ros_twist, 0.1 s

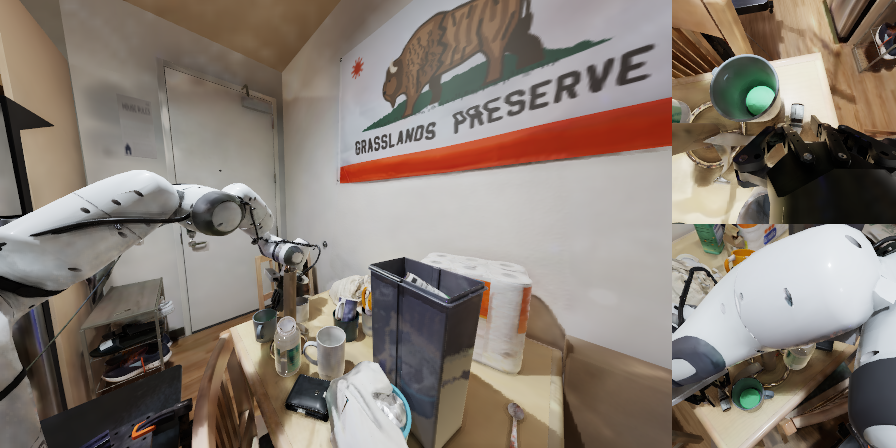R 512 319 35, -48 0 -88, 12 99 -7, 40. Camera 250 -452 530, 62 78 -12, 78 -62 0

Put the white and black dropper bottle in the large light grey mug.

twist: {linear: {x: -0.007, y: -0.004, z: -0.027}, angular: {x: 0.00, y: 0.00, z: 0.00}}
gripper: {position: 0.041}
